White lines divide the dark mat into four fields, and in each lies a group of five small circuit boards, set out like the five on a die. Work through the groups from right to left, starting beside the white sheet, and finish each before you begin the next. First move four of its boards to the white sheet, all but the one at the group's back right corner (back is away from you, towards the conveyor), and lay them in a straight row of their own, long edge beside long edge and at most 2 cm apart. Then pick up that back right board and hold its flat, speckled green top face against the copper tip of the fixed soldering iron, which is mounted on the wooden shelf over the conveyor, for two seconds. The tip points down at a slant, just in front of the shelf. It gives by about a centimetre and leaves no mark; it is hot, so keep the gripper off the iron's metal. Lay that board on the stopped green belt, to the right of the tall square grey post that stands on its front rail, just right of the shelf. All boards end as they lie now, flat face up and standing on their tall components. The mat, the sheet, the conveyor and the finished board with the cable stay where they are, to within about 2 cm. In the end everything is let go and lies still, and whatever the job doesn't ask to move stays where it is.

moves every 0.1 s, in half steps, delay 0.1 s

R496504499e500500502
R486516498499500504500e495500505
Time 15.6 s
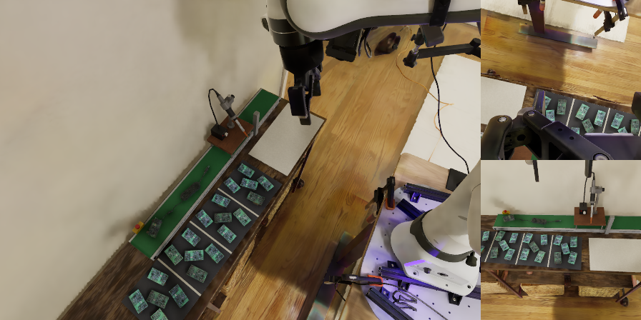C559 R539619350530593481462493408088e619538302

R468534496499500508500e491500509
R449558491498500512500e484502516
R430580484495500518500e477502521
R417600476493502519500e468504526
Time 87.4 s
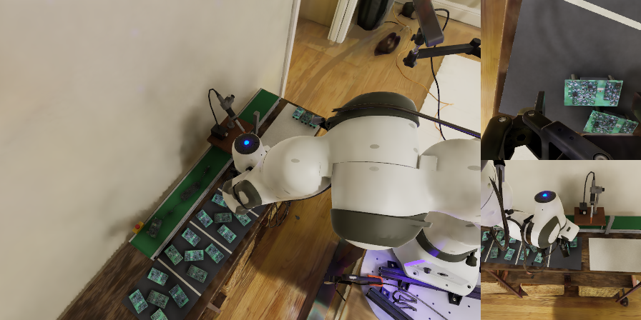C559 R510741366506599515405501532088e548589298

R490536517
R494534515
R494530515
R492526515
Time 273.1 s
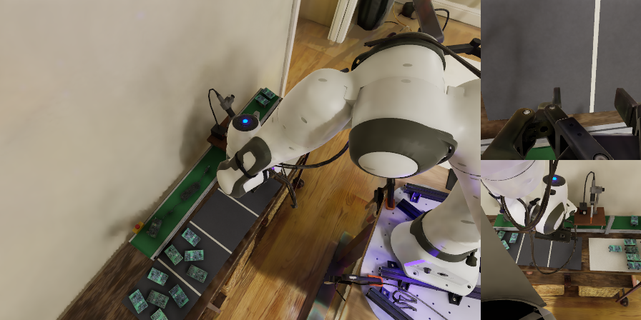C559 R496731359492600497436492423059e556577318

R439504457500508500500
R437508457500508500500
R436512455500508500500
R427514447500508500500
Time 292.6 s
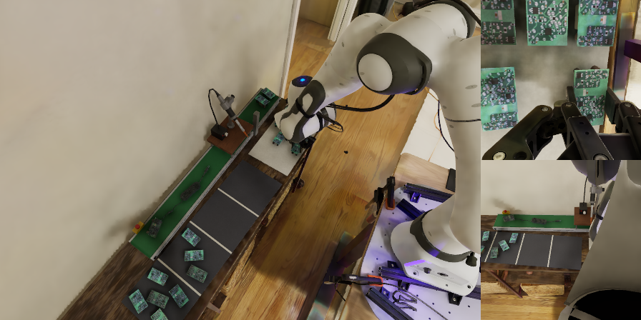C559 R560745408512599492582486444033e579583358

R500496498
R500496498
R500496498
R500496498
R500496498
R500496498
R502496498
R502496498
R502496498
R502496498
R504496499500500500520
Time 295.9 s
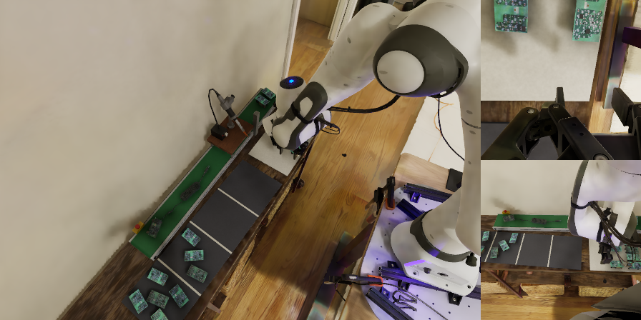C559 R546732391511599491586486451053e576571346

R443500449499492504534
R439500445499490506534
R434500438499488506533
R445500450499492506519
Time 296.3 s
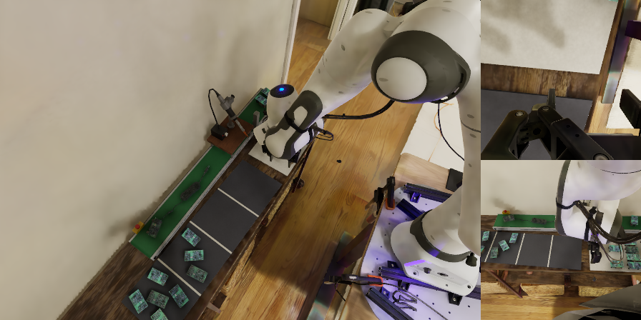C559 R537732381510599490589486457082e573571342

R443500447499492506506
R441500445499490506500
R434500438499490506500
R445500450499492504500
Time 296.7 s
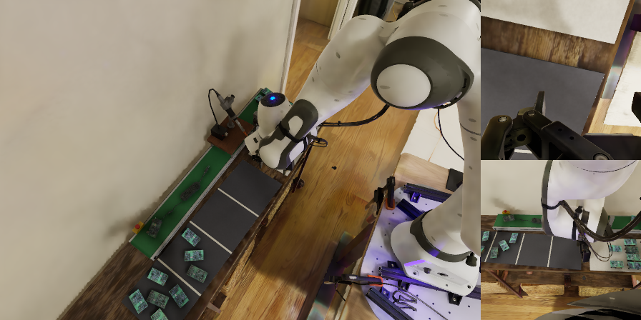C559 R530732374509599489592487462088e571571340

R441500447499492504500
R437500447499490506500
R428500439499490506500
R438502455499492506500
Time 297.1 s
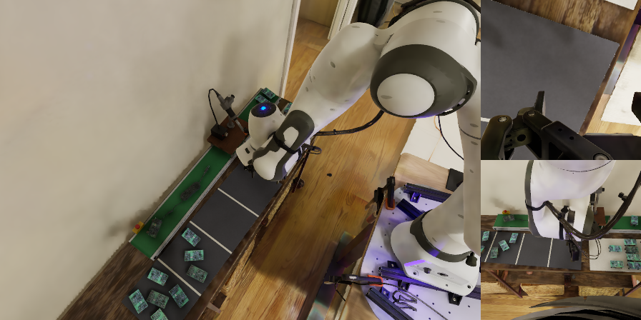C559 R523732364509599488594488467088e569571336

R434502452499492506500
R428502451499490506500
R419504446497490506500
R429506458497492506500
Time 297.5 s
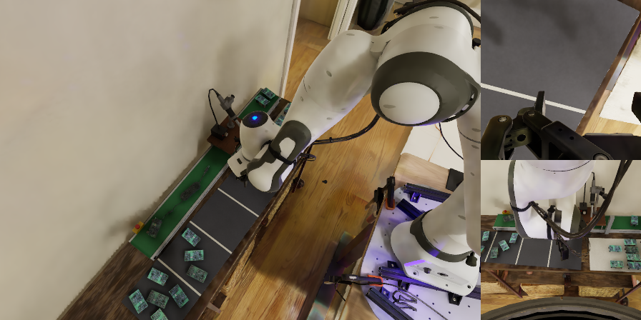C559 R516732355507599488596490473088e567571333

R428510453497492506500
R426512449497490504500
R420516440495490503500
R430518452495492503500
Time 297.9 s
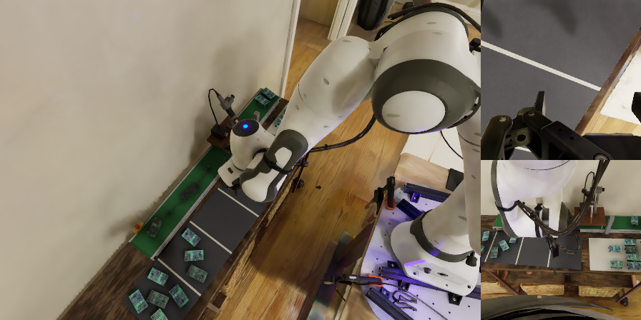C559 R508730347505599488597492479088e565571330

R426522449495492503500
R425524447495490503500
R418524440495490503500
R428524451496492501500
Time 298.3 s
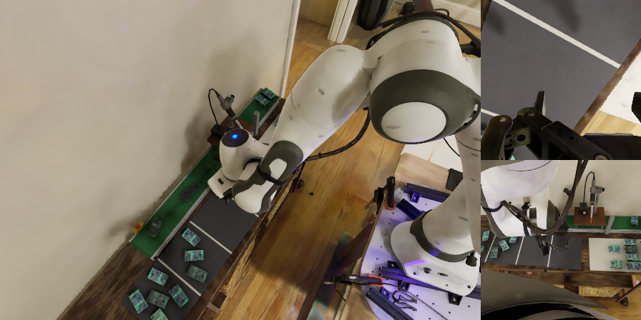C559 R500730339504599487599494485088e562572327

R427524447496492501500
R423522445496492501500
R416522438495490503500
R426522449495492503500
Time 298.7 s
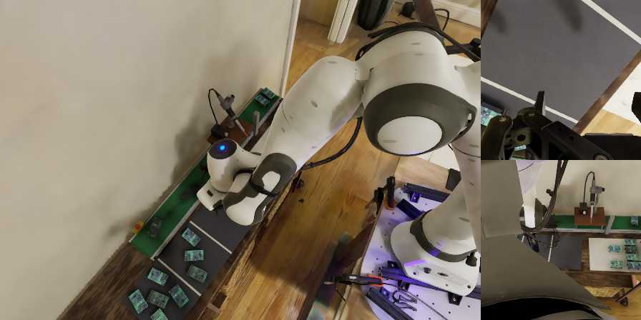C559 R491730329504599486600495492088e559575323

R425524447495492503500
R423524445494492501500
R416524438494490501500
R426522449496494501500
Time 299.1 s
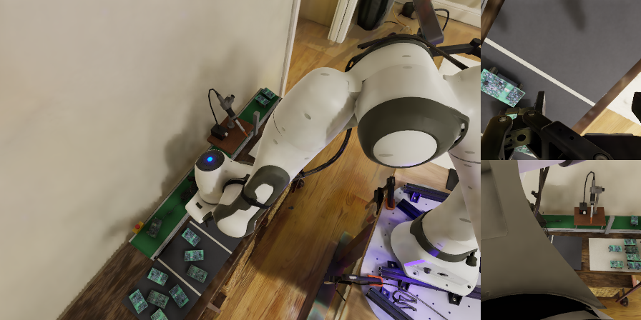C559 R484730321503599485600497497088e557577321

R423524445495494503500
R423526443495492503500
R422528440493492503500
R430528450496494501500
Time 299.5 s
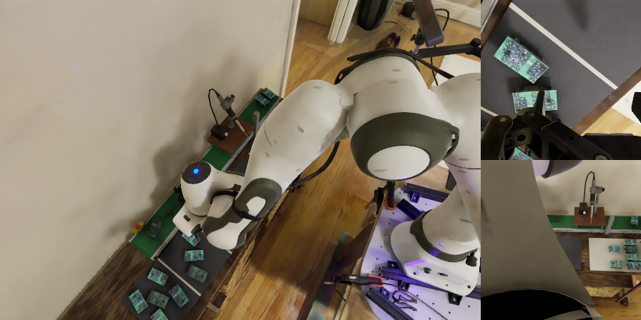C559 R476730313502599484600498503088e554581318

R435530457
R443532464496500499500
R446532468
R451532475496500499500
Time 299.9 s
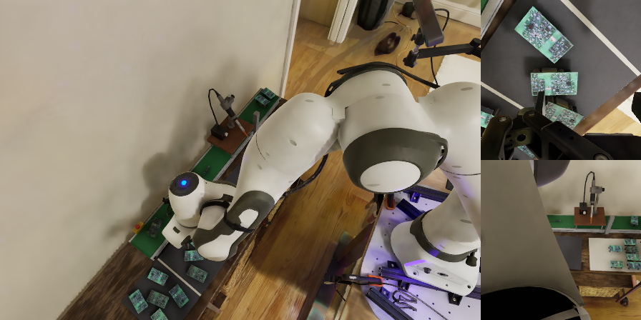C559 R470731306502599484600499506088e551584315

R454530479
R463528487
R467528489
R469530490
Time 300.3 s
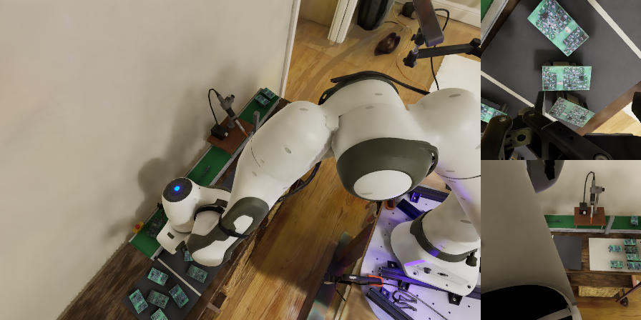C559 R466733303502599483600499507088e549588314

R471534488
R469536488
R471534488
R473530492
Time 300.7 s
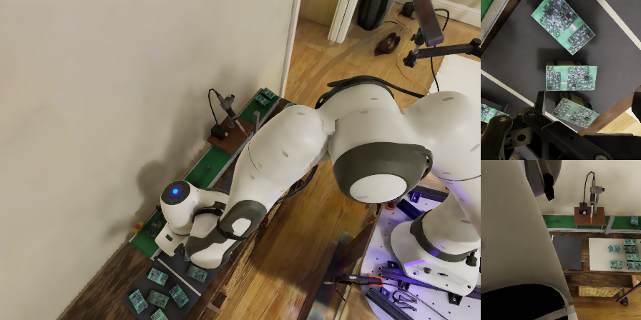C559 R465735302502599483600499508088e548589313

R477526495
R478522497
R480520497
R480518497
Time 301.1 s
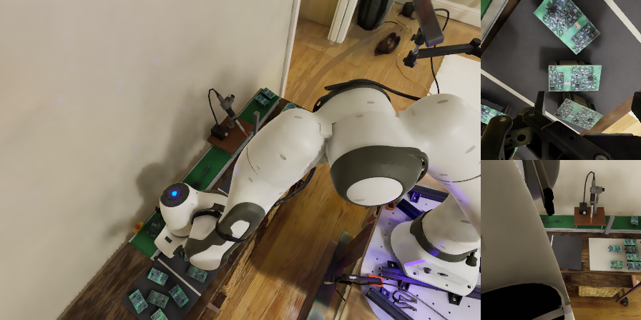C559 R465736301502599483600499508088e548591313

R480518497
R478516497
R480512497
R484506498
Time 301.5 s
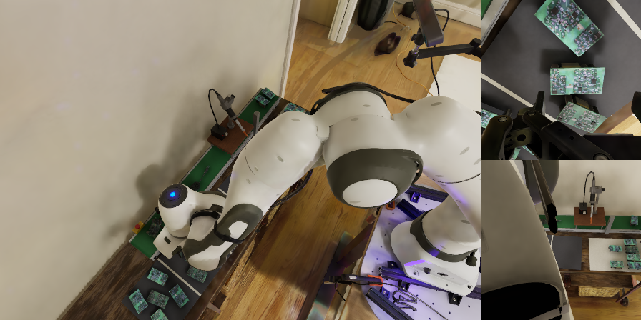C559 R464738301503598483600498507088e547593313

R492498501
R498494502
R502492502
R504494501
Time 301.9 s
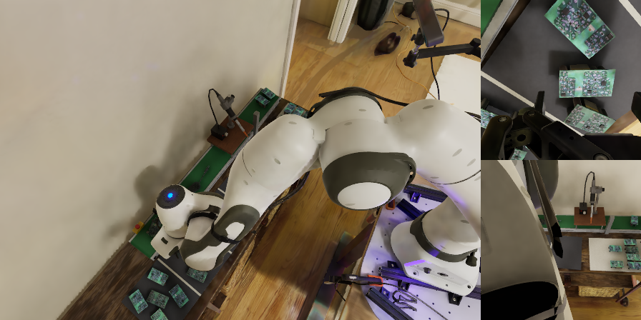C559 R461739301502598482600499506088e546595313

R506494501
R506494501
R506494501
R506494501
R506494501
R506494501
R506496501
R506496501
R506498501
R506498499
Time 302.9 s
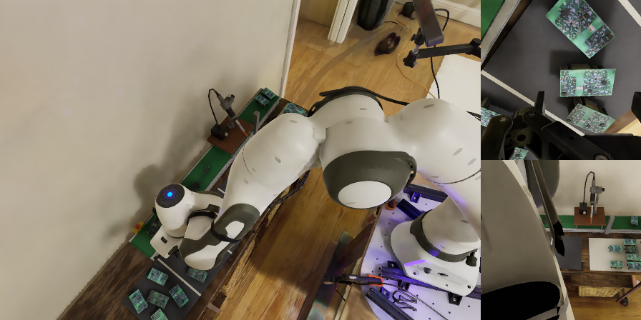C559 R461738301502598482600499506088e546595314

R504500499
hold
hold
hold
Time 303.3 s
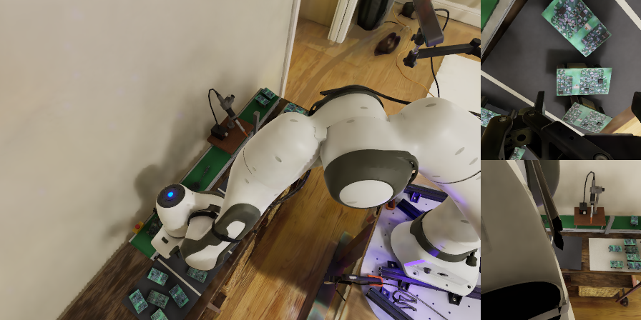C559 R462738301503598482600498506088e547594314

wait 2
R494512501
R488524502500498502500
R488524502
R488534502
R488540502
R484542502
R481542503
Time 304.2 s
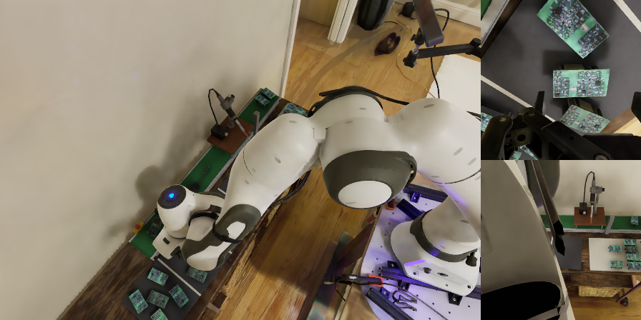C559 R463740301504598482600498506088e546595314

R479542503
R477536505
R479532503
R483530504
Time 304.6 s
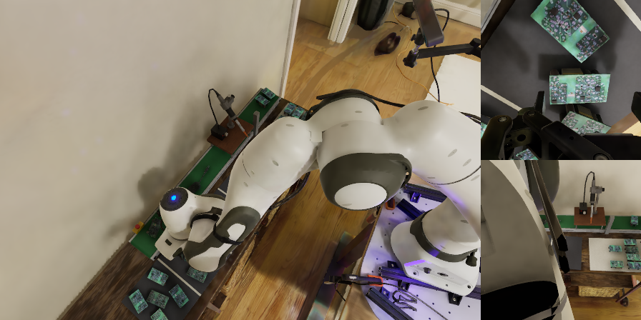C559 R464743300504598482600497506088e546597314

R483526504
R483522504
R483520506
R483520506
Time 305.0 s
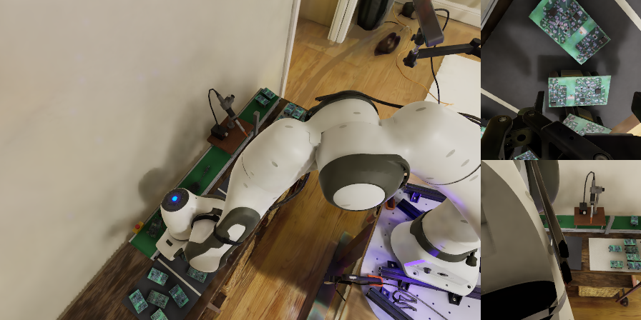C559 R464744300504598482600498506088e546598314

R483520506
R483520504
R483518504
R486516502
R490510503
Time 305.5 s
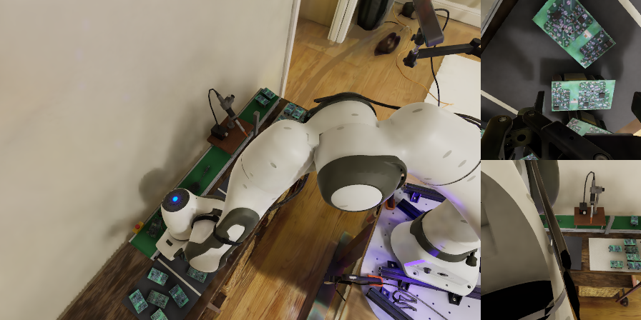C559 R463745301502598482600499506088e545599314

R494504501
hold
R500496500
R502494500
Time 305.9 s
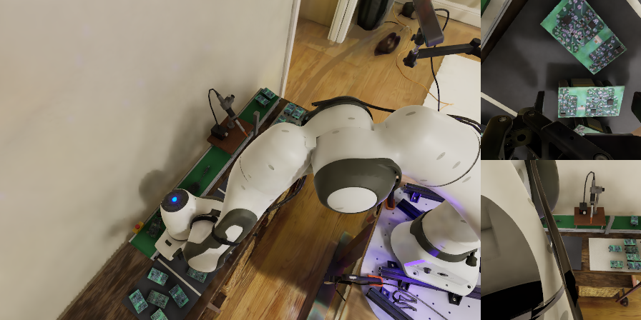C559 R462747301502598482600500507088e545601314

R504496499
R504496499
R504496499
R504496499
R504496499
R504496499
R504496499
R504496501
R504496501
R504496503
R504496501
R504496501
R506498499
R506498499
R506500499
R504500499
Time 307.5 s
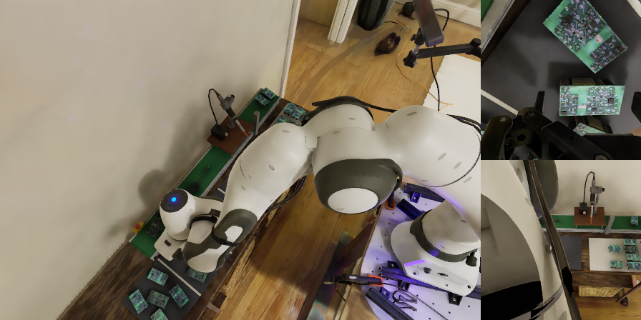C559 R462746301502598482600499507088e545601314

hold
hold
hold
hold
R500500500500502500460
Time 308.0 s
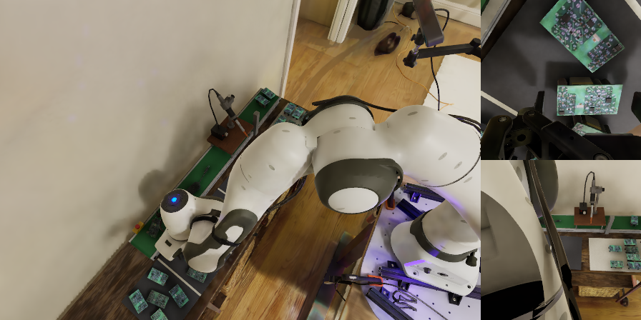C559 R462746301502598482600499507088e545601314

R500500500500502500460
R500500500500502500460
R500500500500502500460
R500502498500502500460
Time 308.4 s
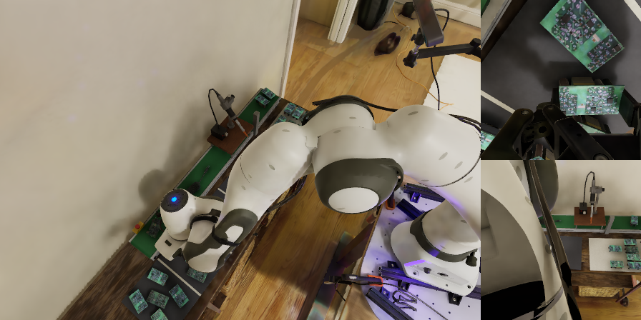C559 R462746301502598482600499507061e545601314

R498500498500502500460
R498500498500502500460
hold
hold
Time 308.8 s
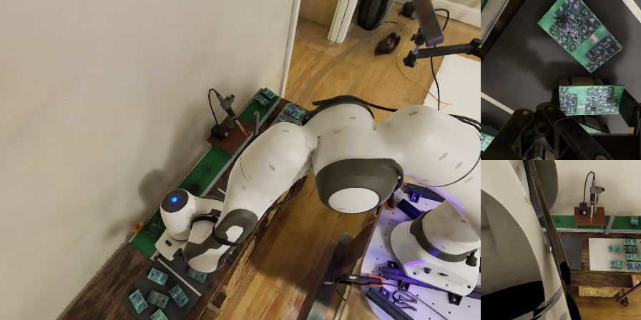C559 R462746301502598482600499507061e545600314

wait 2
R502476500
R508452501
R513428510
R520410519
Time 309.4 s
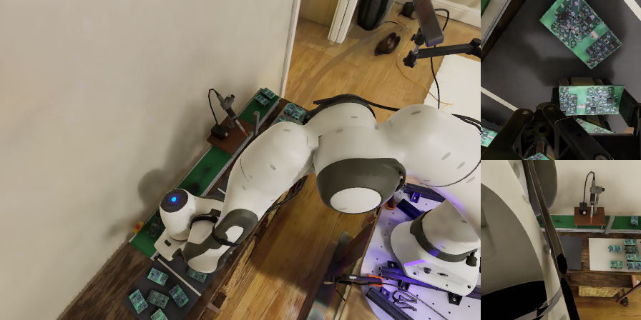C559 R462744301502598482600499506061e546598314

R538420544500508500490
R556438564498518498490
R564460574498522498490
R567478580498532500490
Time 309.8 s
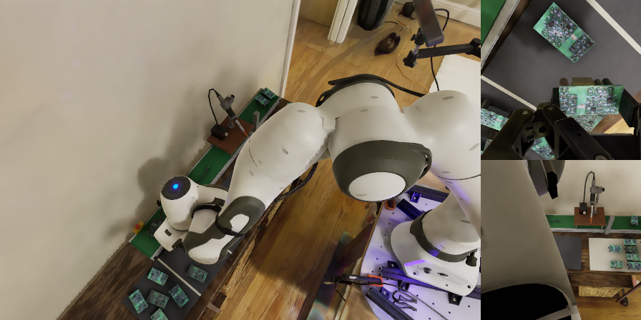C559 R466733306501599483600499501061e549588315

R564490578500540502490
R548494557500534502490
R549494555500536502490
R549492555500538502490
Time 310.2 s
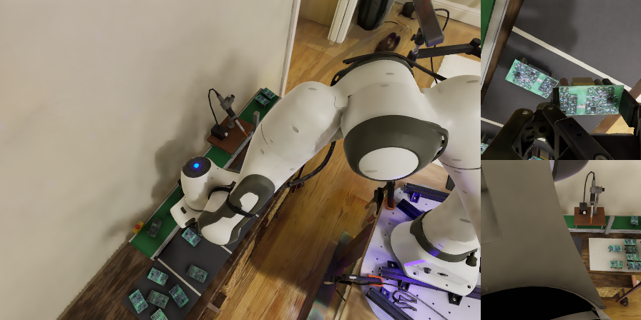C559 R476732319499599483598498481061e554582320

R538492548499532504490
R545490555499534504490
R548490561499540504490
R539490552500534502490
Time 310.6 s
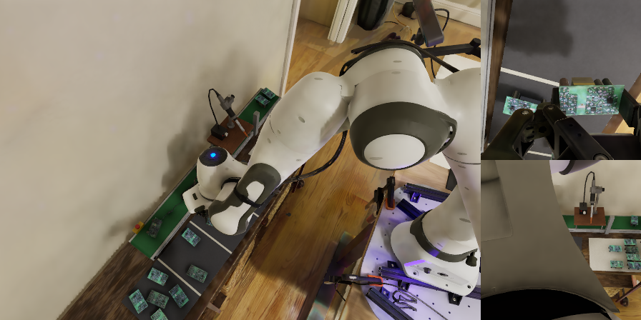C559 R482732327495599484592499462061e556579323

R544490557500536502490
R546490561500538502490
R535490549499532504490
R541490554500534502490
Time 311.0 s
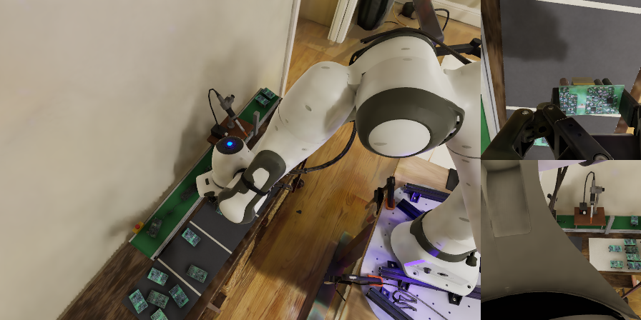C559 R489732335492599485584498446061e559577325

R544490559500540502490
R536490547500532502490
R541490554501534504490
R544490561501538504490
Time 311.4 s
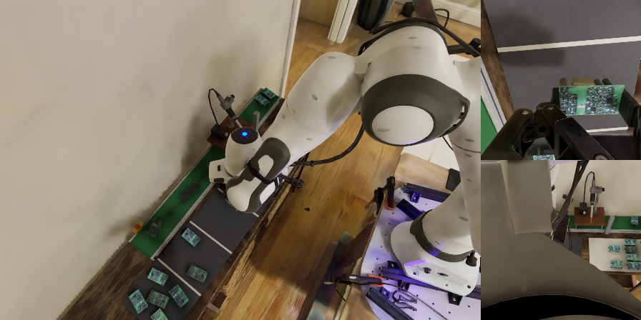C559 R496732345490599487571498430061e562575329

R535490549499532504490
R539490554500534502490
R540488558499538504490
R530488547499532504490
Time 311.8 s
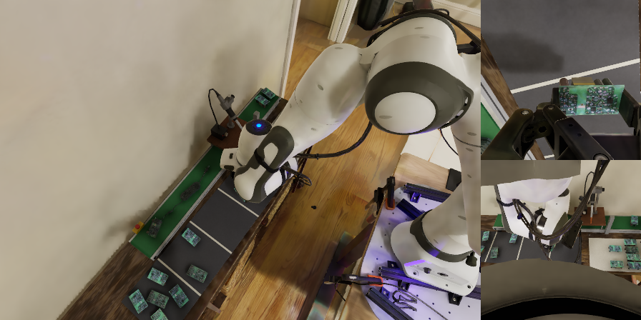C559 R503732353488599490558499418061e564573332

R537490552499536504490
R539490556499540504490
R530490547499532504490
R533490551499534504490
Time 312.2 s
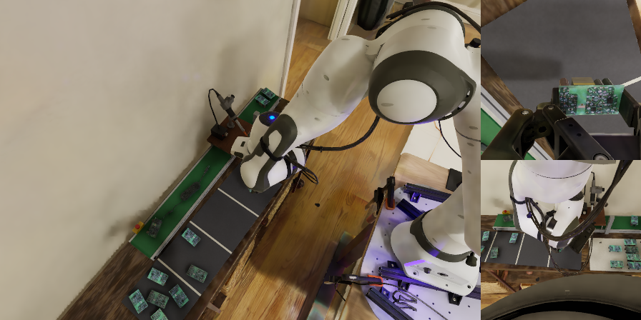C559 R510732362486599493540499408061e567573335

R537490556499538504490
R528490546499532504490
R531490551499534504490
R534490557499538504490
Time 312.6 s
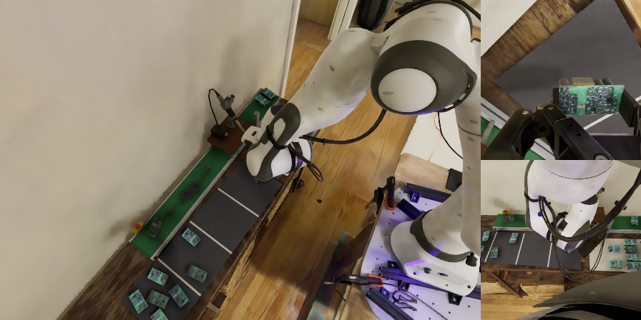C559 R517732371485599496522499402061e570572339

R528490546499532504490
R533490553499534504490
R538490560501538504490
R529490551502532502490
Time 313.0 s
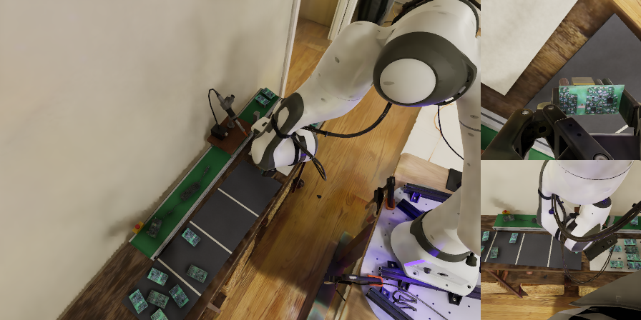C559 R523732379484599499502499400061e572572342

R535490555502534502490
R538492562500538502490
R527492552499532504490
R532492559499534504490
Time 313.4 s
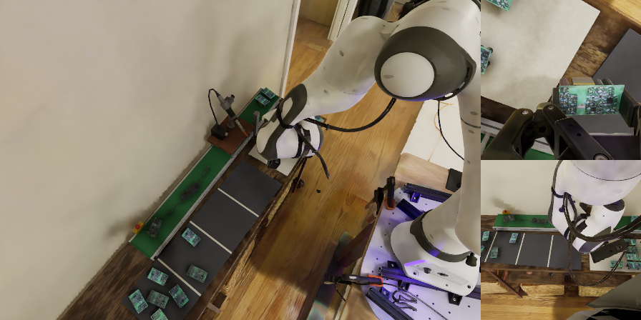C559 R531731387485599502483500402061e575572344

R535492568501538504490
R526492560501532504490
R525494566501534504490
R524496574501536504490
